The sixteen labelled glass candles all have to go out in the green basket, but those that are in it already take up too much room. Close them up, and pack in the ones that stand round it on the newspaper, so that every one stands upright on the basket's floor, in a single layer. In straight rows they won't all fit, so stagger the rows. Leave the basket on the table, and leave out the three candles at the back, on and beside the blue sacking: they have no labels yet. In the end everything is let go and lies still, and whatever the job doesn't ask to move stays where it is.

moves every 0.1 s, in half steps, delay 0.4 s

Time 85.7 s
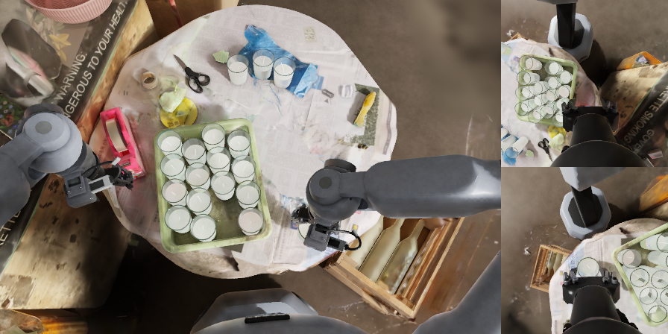C569 R535731295501600501404501529069e612612286 L418709309498600499406498466077e372612234

R407478526502478500490e405466558
R384488532502472500490e380472564
R378492535500470500490
R369498536500470502490
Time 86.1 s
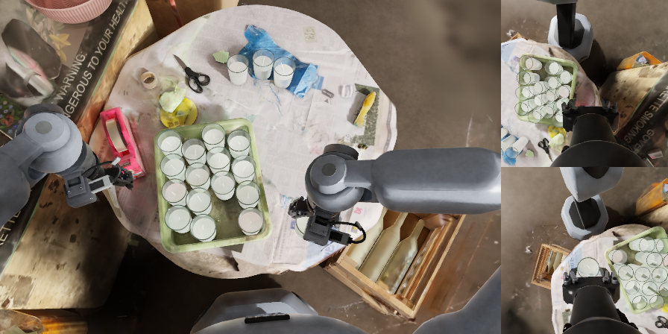C569 R529718296500600501403500525070e610606285 L418709309498600499406498466077e372612234

R370502534500470500490
R380506531500472500490
R390510530502476502490
R423510524502484500490
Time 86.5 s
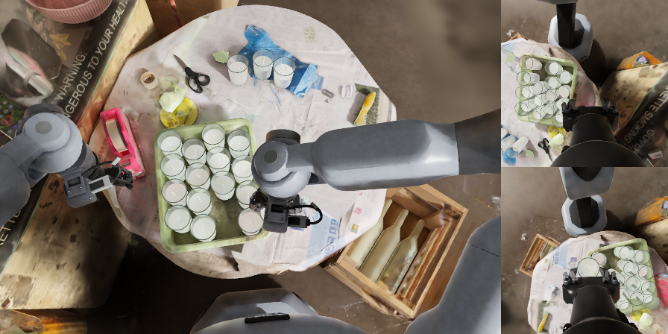C569 R506716301500600501400500504070e588602296 L418709309498600499406498466077e372612234

R446506514500490500490
R475502509
R489500505
hold
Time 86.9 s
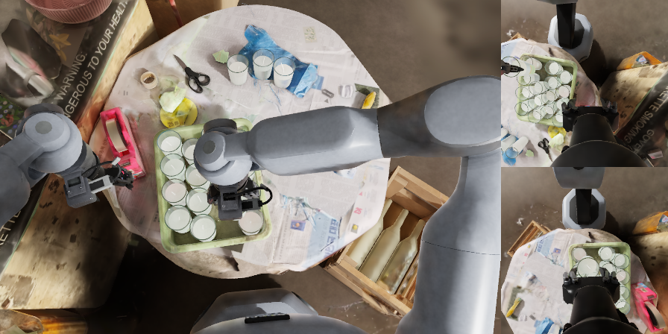C569 R484718307500600502401500485070e567604303 L418709309498600499406498466077e372612234

hold
hold
hold
R498522498
